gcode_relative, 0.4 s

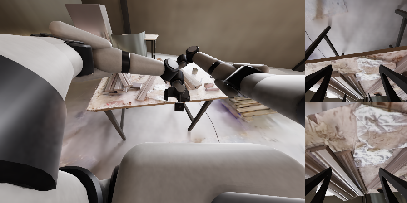R 640 -83 135, 27 -1 -96, 7 100 1, 89. L 440 -74 136, 27 -2 -96, 8 100 0, 89. Base. Camera 64 61 510, 70 0 -72, 1 -100 0

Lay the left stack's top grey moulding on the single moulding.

M100 (base) 19.2 3.0 1.5
